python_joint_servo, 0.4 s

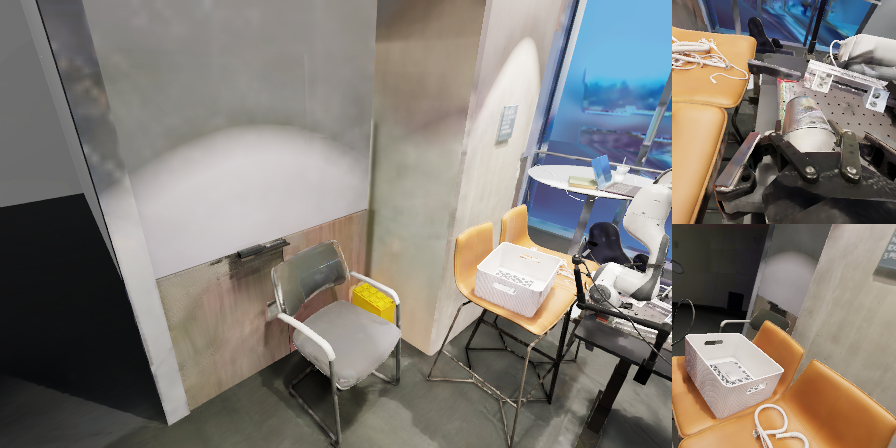R joints 28 30 10 -144 -47 113 -14, 260 38 33, -9 -85 -52, -98 -1 17, 70. Camera 144 1766 990, 69 -58 -42, -64 -76 0
arm.servo_j([0.493, 0.529, 0.166, -2.507, -0.827, 1.973, -0.236])
arm.gripper.move(0.070)

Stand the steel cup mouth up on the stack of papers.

arm.servo_j([0.385, 0.130, 0.198, -2.642, -0.710, 2.033, -0.526])
arm.gripper.move(0.029)
